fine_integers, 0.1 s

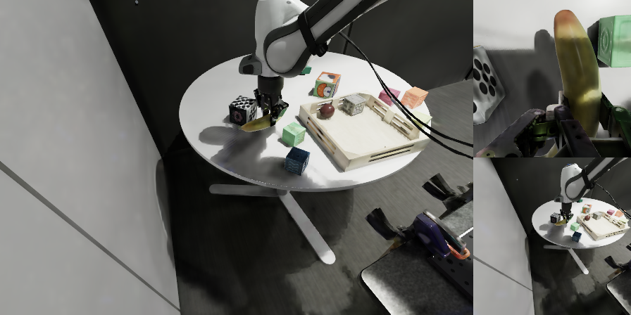R 660 203 83, 0 0 -100, -99 -16 0, 32. Camera 146 532 534, 65 -26 -71, -43 -90 -7
65977,20263,8255,23914,-20338,33,3204

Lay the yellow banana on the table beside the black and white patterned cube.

67130,20848,3171,24050,-20120,-75,0
